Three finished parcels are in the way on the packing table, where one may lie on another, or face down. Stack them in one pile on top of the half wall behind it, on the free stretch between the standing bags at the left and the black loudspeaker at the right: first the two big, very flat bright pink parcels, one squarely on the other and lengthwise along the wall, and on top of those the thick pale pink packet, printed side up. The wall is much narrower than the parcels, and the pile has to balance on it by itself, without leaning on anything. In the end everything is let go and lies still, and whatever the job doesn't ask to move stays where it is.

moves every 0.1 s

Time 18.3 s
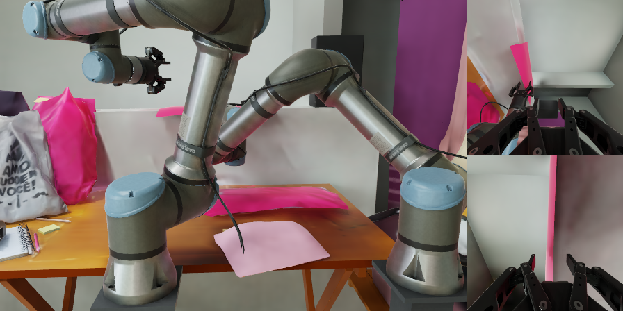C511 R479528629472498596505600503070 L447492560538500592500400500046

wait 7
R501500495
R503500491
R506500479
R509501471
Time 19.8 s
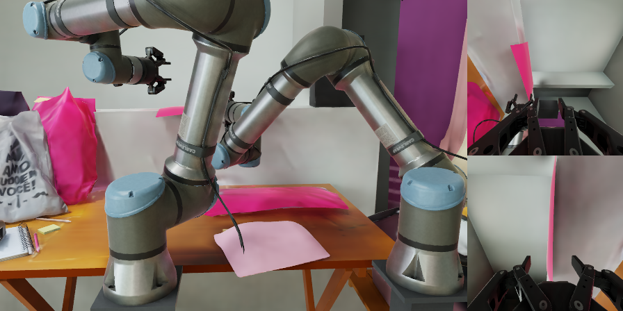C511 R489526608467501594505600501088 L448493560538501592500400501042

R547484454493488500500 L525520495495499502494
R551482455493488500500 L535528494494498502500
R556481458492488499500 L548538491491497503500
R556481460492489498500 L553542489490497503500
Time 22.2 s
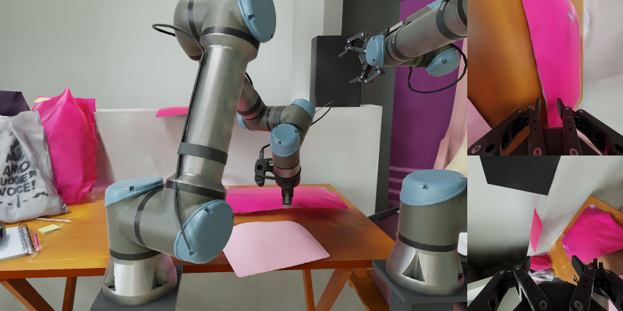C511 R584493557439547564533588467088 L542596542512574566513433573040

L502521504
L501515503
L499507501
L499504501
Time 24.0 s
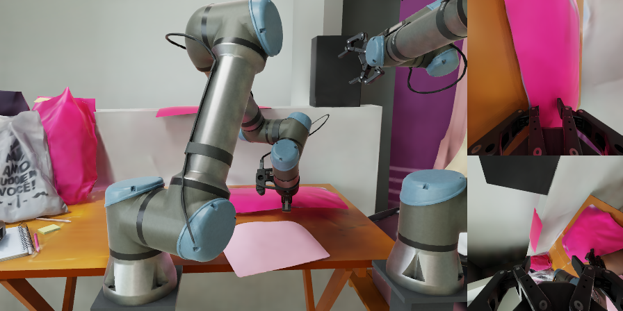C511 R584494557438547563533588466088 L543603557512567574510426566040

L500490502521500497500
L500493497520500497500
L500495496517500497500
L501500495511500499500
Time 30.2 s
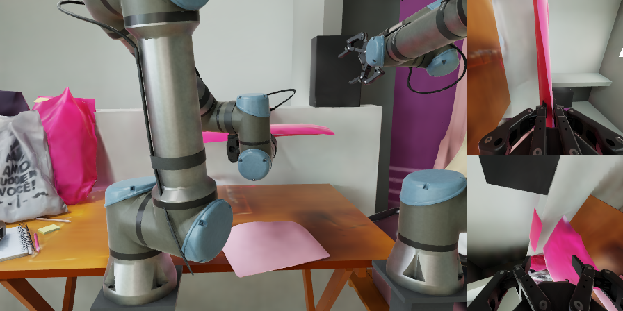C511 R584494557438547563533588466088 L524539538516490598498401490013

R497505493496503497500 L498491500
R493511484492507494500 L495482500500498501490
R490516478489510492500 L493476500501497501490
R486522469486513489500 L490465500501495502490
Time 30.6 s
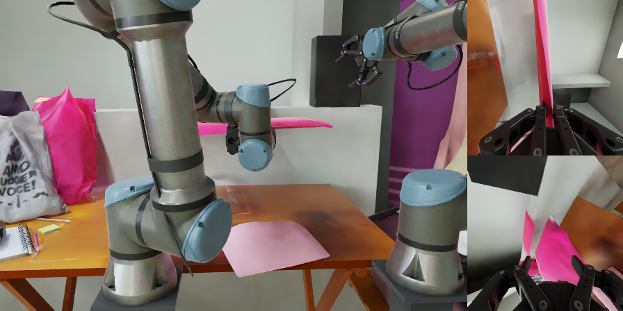C511 R581498551449559563536581453088 L522532538513489599499401489013

R483525465484515488500 L489459500501495502490
R478527462485514489500 L487455504500495502490
R474528462488513491500 L485456510500495502490
R468529463492510494500 L483463520500495502490
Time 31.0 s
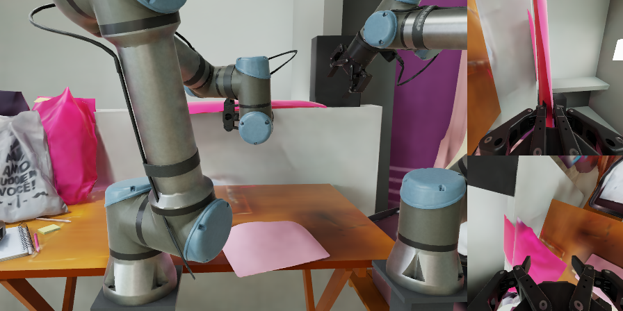C511 R572508538468575558535566434088 L517516540507489599502401489013

R464529463495509496500 L483470526501496502490
R462529464497508499500 L482482537
R462528465499507499500 L482489544
R462527467499506500500 L481498552
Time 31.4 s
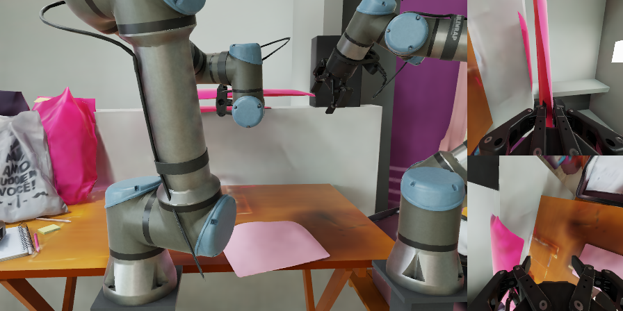C511 R558519525476578558530563428088 L511509554505488599504401488013

R462527467499506500500 L482501555
R465528466499506500500 L481504558
R467528465500505500500 L481503558
R473529464501504500500 L481503557
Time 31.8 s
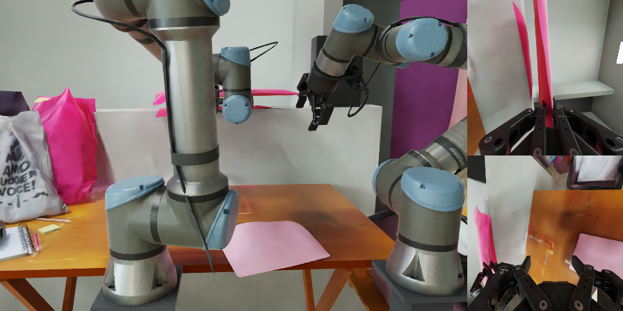C511 R545530512480579559525562426088 L505510574505488599504401488013

R477529463502504501500 L481503557
R481530461503503501500 L481503557
R482530460503503501500 L481503558
R482532456504502501500 L482504556
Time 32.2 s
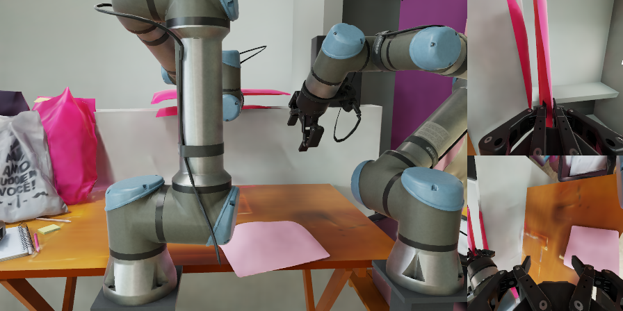C511 R538541498482576562522565427088 L498510595505488599504401488013

R481534454504503501500 L482505554
R480537450504503502500 L484509548
R479540448504503501500 L486511544
R480542446506503502500 L490516535
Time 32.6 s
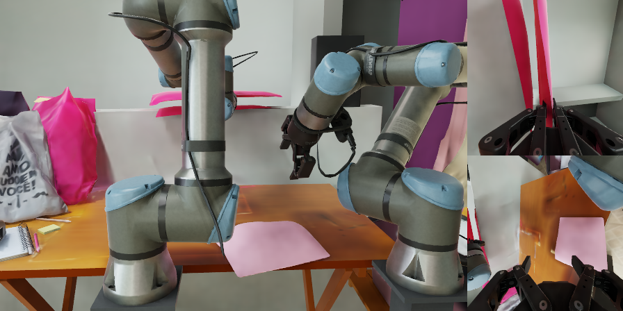C511 R530554480483572567518569430088 L493513613505488599504401488013

R481544446507503502500 L492517529
R484546448510502503500 L496519519
R486548449512502502500 L497519514
R488550450514502503500 L498517507
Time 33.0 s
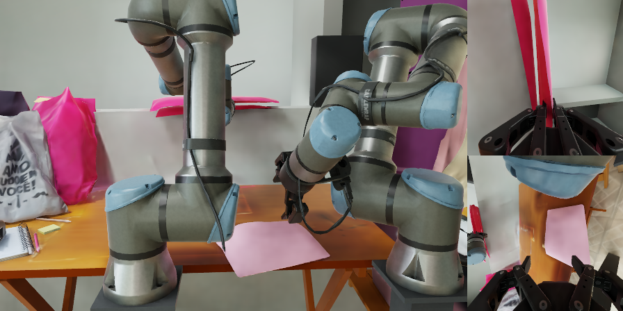C511 R524571460483562576514578439088 L492519620505488599504401488013

R489550451514502503500 L498515505
R490549458514501504500 L499512502
R490547463514501503500 L499511501
R490544476513501503500 L499508500
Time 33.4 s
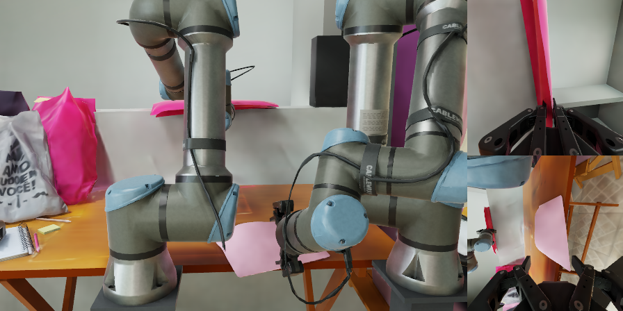C511 R520589445482547586510588454088 L492523620505488599504401488013

R489542484513501503500 L499506500
R490536496511501503500 L499503500
R491532500510500502500 L499503500
R494523504506500501500 L499503500
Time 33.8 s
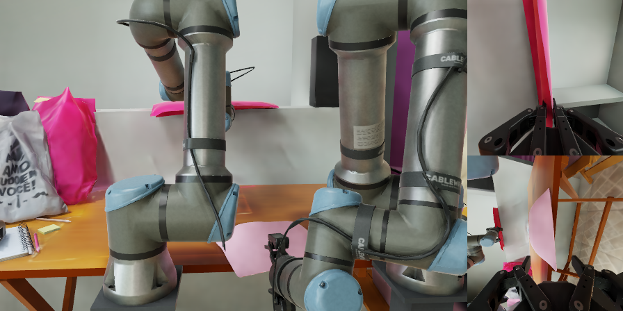C511 R517602444482534592507594467088 L492523620505488599504401488013

R495517503505500501500 L499502500
R497507501
R498503500
hold
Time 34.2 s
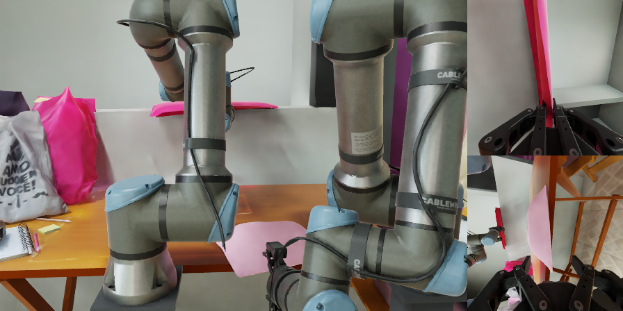C511 R516605444481531593506595470088 L492524620505488599504401488013

hold
hold
R499500503 L500501500500500500540
R498500507 L500501500500500500540
R497500517 L500501500500500500540
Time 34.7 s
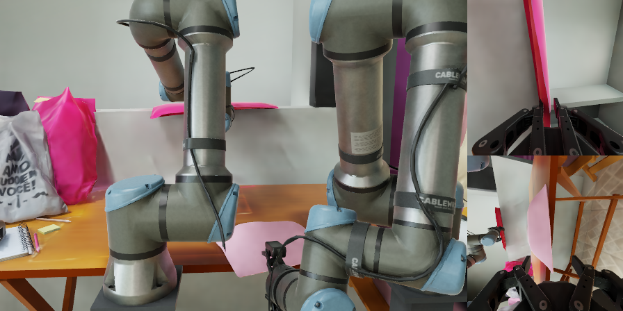C511 R515605446481531593506595470088 L492523620505488599504401488031

R496500523 L500502500499500500535
R495500528 L500502500499500500523
R494500528 L500501500500500500510
R494500529 L500500496
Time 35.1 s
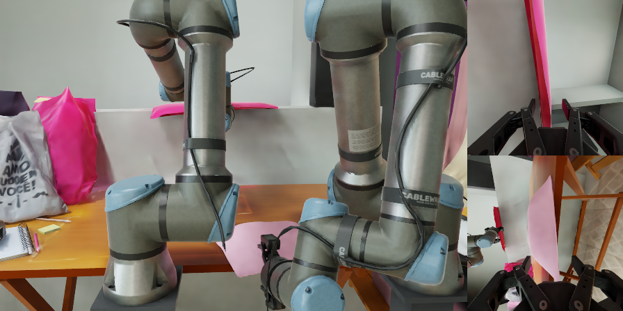C511 R513605455481531593506595470088 L492524620505488599504401488061

R494499529 L500500492
R495496523503500501483 L500500481
R496494517506500501483 L499498475
R499490507509500502460 L494495465500500500527
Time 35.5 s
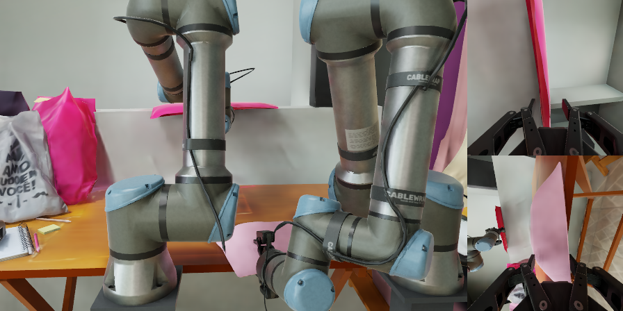C511 R512604463481526595505597474070 L491524613505488599504401488061

R500488501510500502460 L490491460500500500527
R501489496507500502460 L478484456500500500526
R501491496504500501460 L471480455500500500513
R501494497501500500460 L458476459498501500500
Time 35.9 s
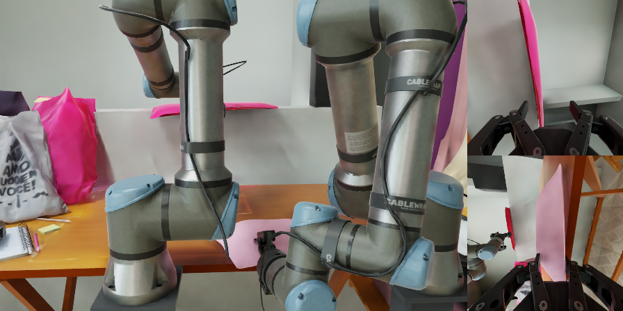C511 R512600463481518596503598482049 L483519598505489599504401489088

R500496498501500500460 L452475463496502500500
R500499499500500500460 L443477474493505501500
R500499499500500500460 L441480481491507501500
L436483488488509501500
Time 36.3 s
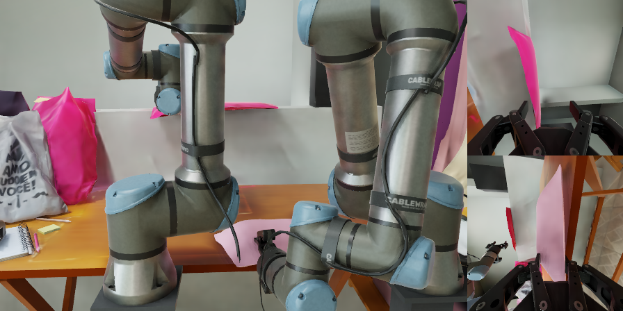C511 R512600462481518597503598483048 L462511589512499599505400498088

L435483490487510501500
L435484492487510501500
L437485492487510501500
L442486493488509501500
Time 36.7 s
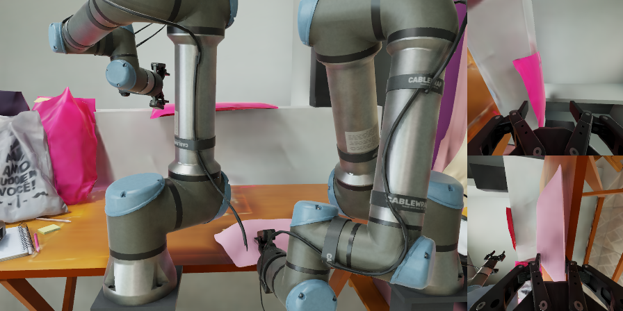C511 R512599462481518597503598483048 L439506586524515596507401514088

L446487494489508501500
L453490495491507501500
L457491495491507501500
L467492496493506501500
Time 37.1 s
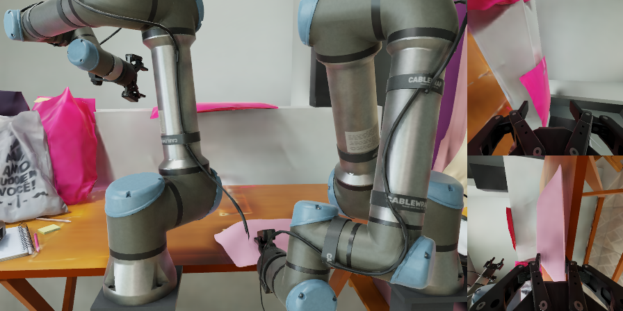C511 R512599462481518597503598483048 L421502584533527591510404525088

L473493497495504501500
L485496498497502500500
L491498499
L498499499
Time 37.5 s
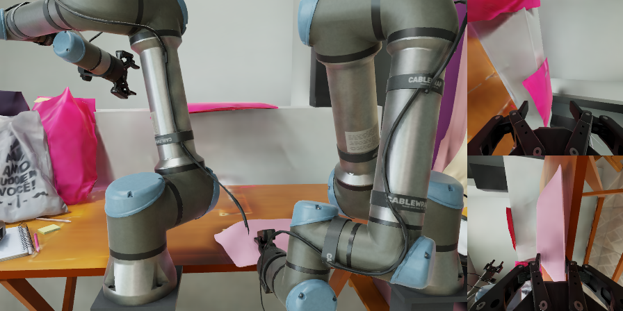C511 R512599462481518597503598483048 L416501584535531588511405529088

hold
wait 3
R500498501
R500495502501500500490
R500488505502500501490
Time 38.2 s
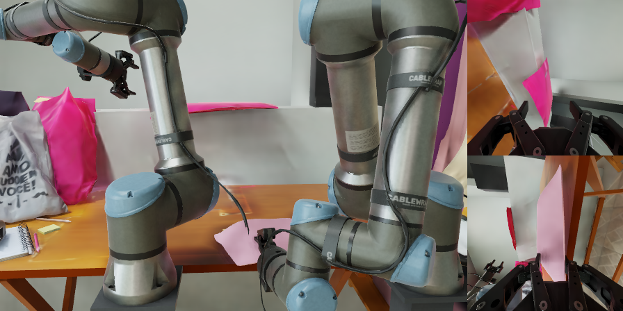C511 R512599462481518597504598483048 L415501584535531588511405529088

R499483508503500501490
R499479515503500501490
R500478521
R501481533
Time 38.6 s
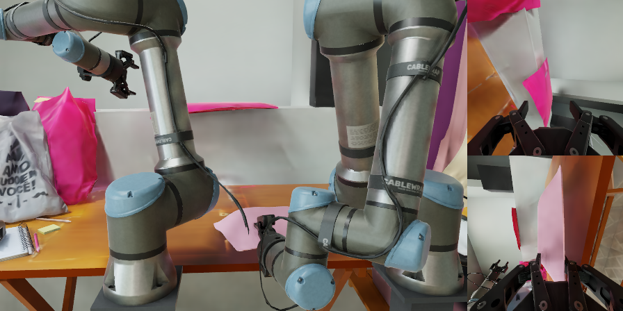C511 R512591468481514597503599486046 L415501584535531588511405529088

R501485540
R502488548
R502489550498500500490
R505483548496500499490
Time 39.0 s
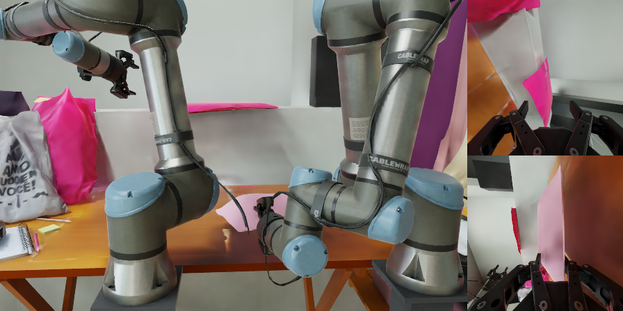C511 R513586485481515597503599485046 L415501584535531588511405529088

R507477543494500499490
R511467535491500498490
R513461531489499498490
R515454527488499498490
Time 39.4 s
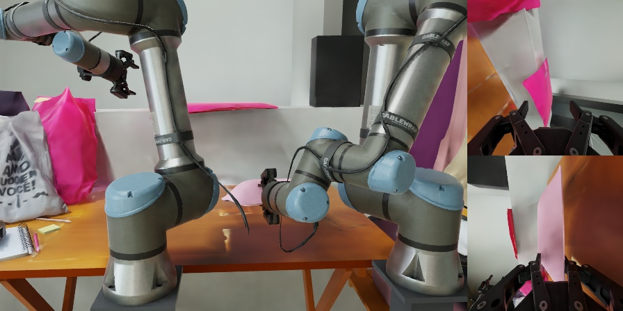C511 R517576497481525595505597475046 L415501584535531588511405529088

R516452527488499498490
R516452526486503505490
R516452525484506512490
R514454524484510520490
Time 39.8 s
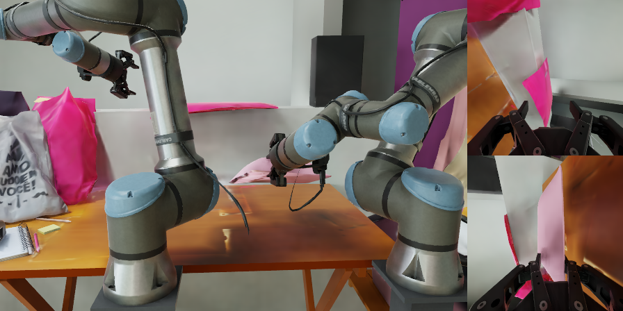C511 R523557508481542589496590457046 L415501584535531588511405529088

R514455523485511522490
R512458521486514526490
R511460519487516527490
R508463518489519531490
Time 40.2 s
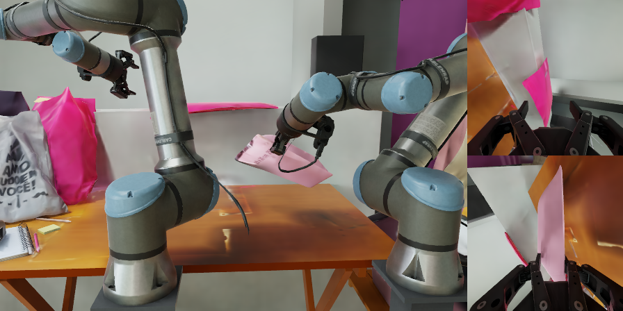C511 R528542515481551584460574446046 L415501584535531588511405529088

R507464517490521533490
R507465517490522535490
R507465517489523536490
R507466517489524538490
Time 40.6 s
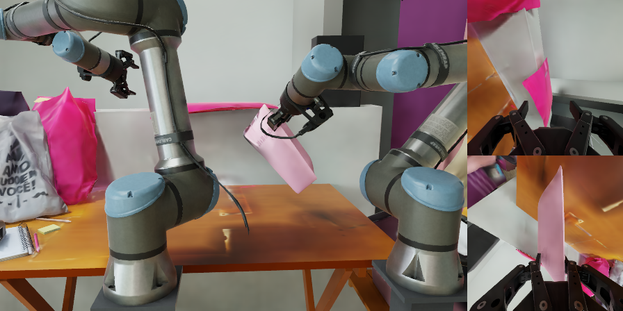C511 R531529521482553583419540456046 L415501584535531588511405529088

R507465516489526539490
R506466516489526539490
R505466517490526539490
R501469518492526539490
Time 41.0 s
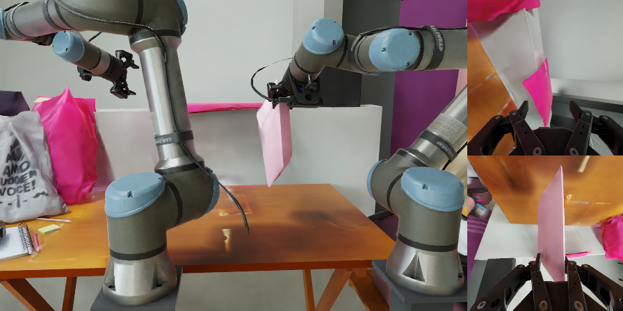C511 R533517527482555582402490485046 L415500584535531588511405529088

R499470519493526539490
R495473521495525539490
R493475522496524540490
R491476523498522538490
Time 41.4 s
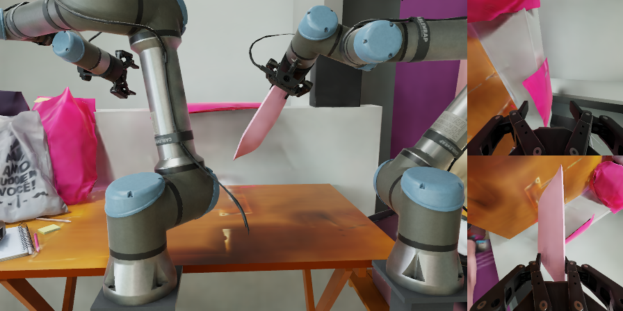C511 R531507535481550584419443516046 L415500584535531588511405529088

R490476523498521537490
R490476523499519535490
R490476523499517534490
R492477521500514531490
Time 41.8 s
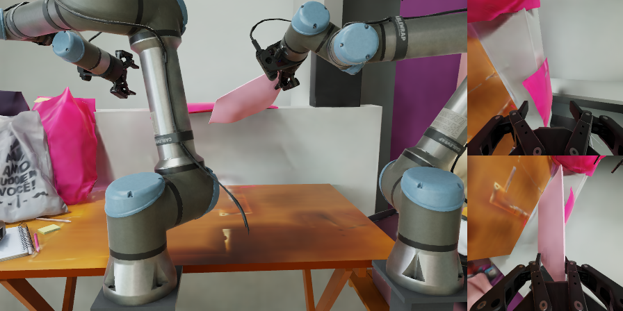C511 R528499543480543588457415531046 L415500584535531588511405529088

R493478520499513529490
R494484515499511525490
R495487512498510523490
R497494506499506513490
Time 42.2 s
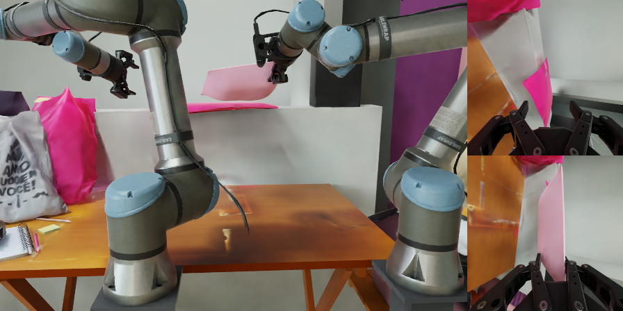C511 R526494547480538590486408536046 L415500584535531588511405529088

R500496504499503506490
hold
hold
hold
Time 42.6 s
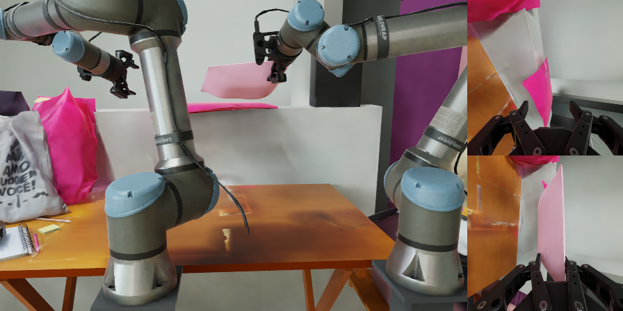C511 R526494548480538590492408537046 L415500584535531588511405529088

hold
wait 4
R498500504501500500490
R496500509502501500490
R491501522503501500490
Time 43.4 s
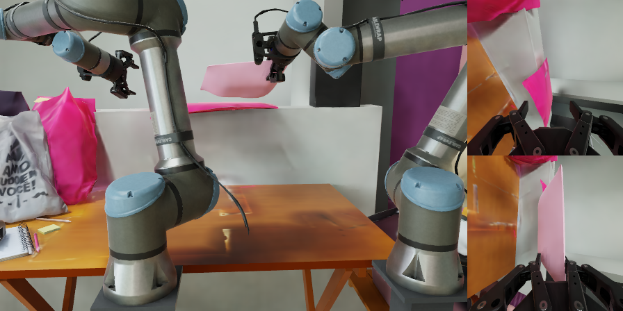C511 R525493551481536591493407535046 L415500584535531588511405529088

R487502531504502501490
R481503545506502501490
R478503551508503501490
R476503561507503501490
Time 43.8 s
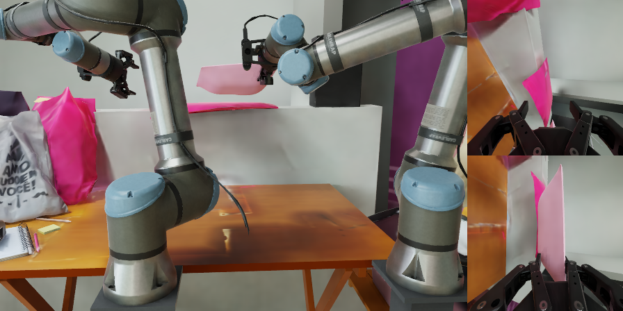C511 R518494567483528594495404528046 L415500584535531588511405529088

R475503563506502501490
R475503568504502501490
R476503568503501500490
R477503569
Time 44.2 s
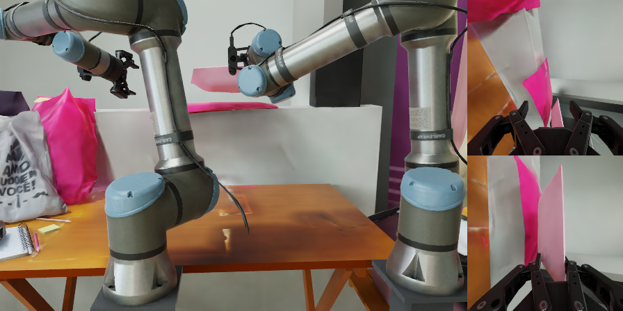C511 R511494589485523596497403523046 L415500584535531588511405529088

R477503569501501500490
R477503569
R477503570502501500490
R478506565
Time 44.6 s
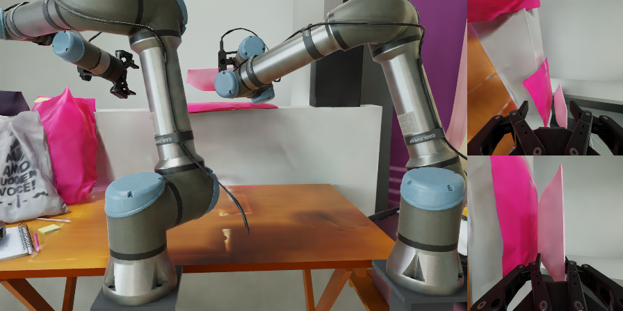C511 R502495618486521597498402521046 L415500584535531588511405529088

R479509562501501500490
R484515548
R488520539
R493525521
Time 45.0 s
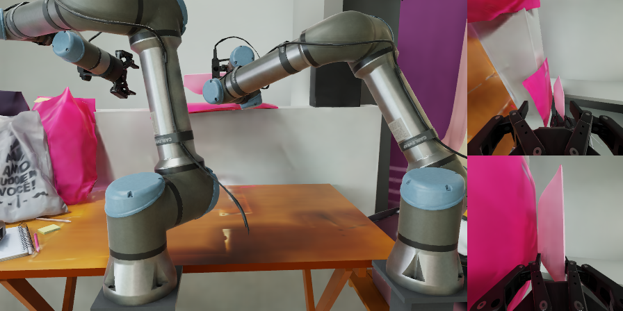C511 R496500635487521597498402521046 L415500584535531588511405529088

R496526513
R499522504
R500518502
R500511500
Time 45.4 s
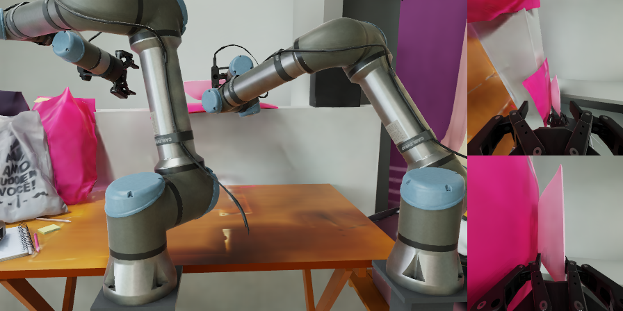C511 R496506637487520597499402520046 L415500584535531588511405529088

R499509500
R499508502497500498514
R499508503493500498506
R499508504491500498512
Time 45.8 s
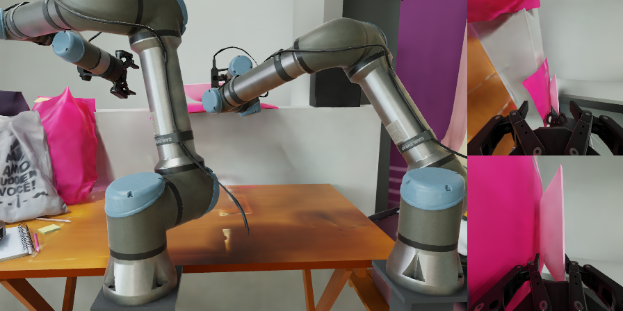C511 R496509638488526596497403525053 L415500584535531588511405529088

R499504504491500499506
R499503504492500499509
R499503504491500498506
R499503504491500498511
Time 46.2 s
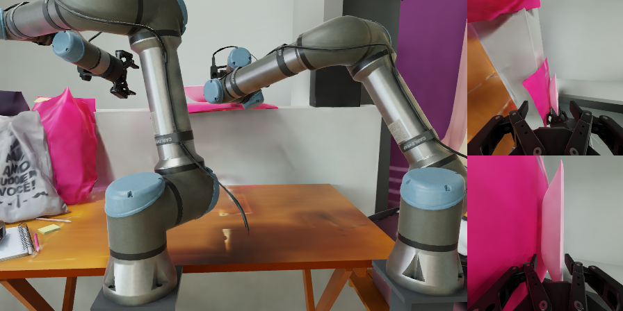C511 R495511639489536592495407536063 L415500584535531588511405529088

R499503504491500499506
R500504505491500499511
R500504505491500499505
R500502503495500499505
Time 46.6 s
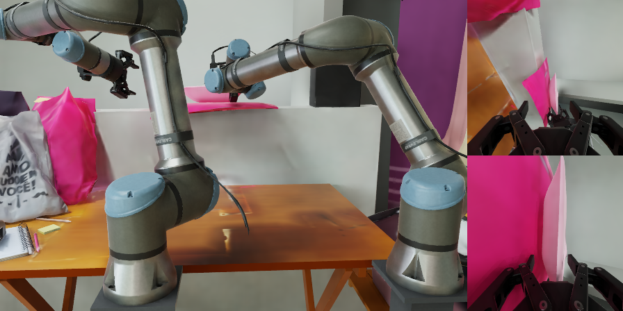C511 R495512641489546588494411546074 L415500584535531588511405529088

hold
R499502499
R499503499
R499503499
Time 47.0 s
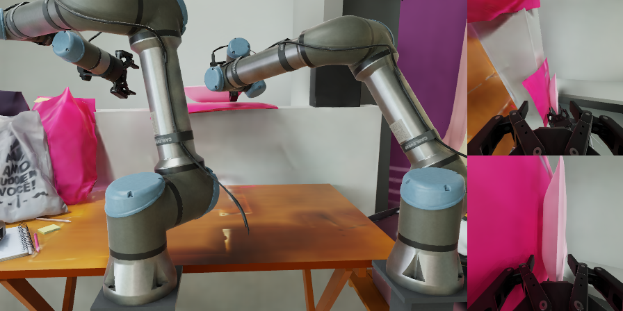C511 R496512641489547588494412546074 L415500584535531588511405529088

R499503499
R499502500
hold
hold
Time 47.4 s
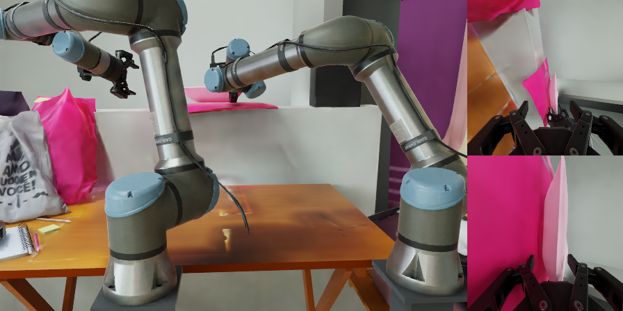C511 R495513641489547588494412547074 L415500584535531588511405529088

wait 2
R500499498
R501499496
R501499490
R503498486
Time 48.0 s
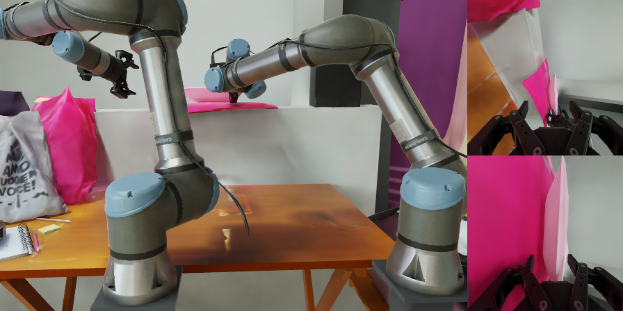C511 R495513639489547588494412547074 L415500584535531588511405529088

R503498481
R504498479
R503496477
R504495477
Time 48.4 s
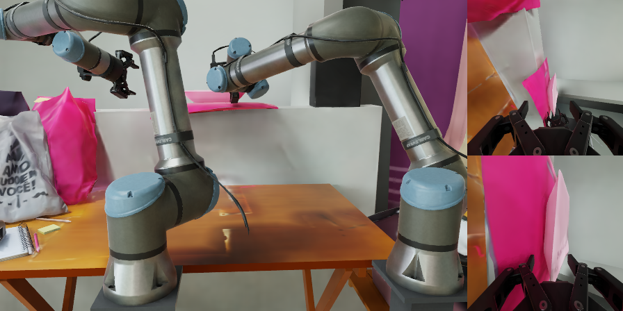C511 R496512632489547588494412547074 L415500584535531588511405529088

R504490473500500501514
R505485469500500501514
R507476462499499500512
R508470458
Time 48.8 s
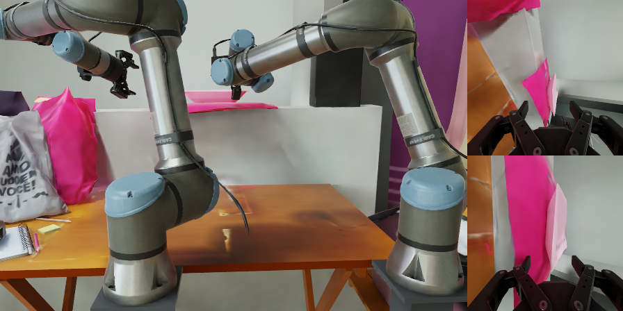C511 R498506620489548587494412547088 L415500584535531588511405529088

R511463453497496499500
R513460450495494499500
R516457449493492499500
R516457449493491499500
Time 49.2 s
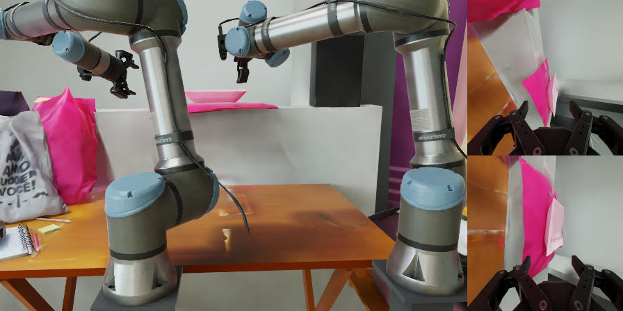C511 R502492602483553583489415552088 L415500584535531588511405529088

R515464457494492499500
R512471465495494499500
R507483479496497499500
R504489488
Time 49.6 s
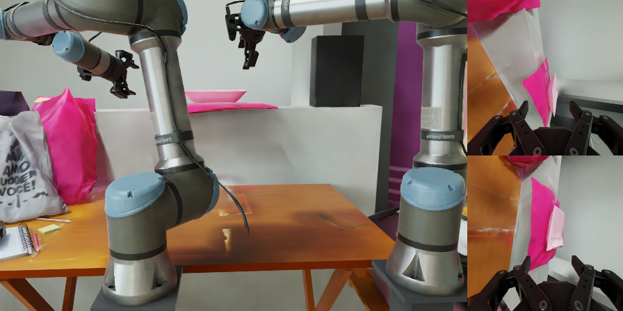C511 R506482590478559578484419556088 L415500584535531588511405529088

R502496496
R501498498
hold
hold
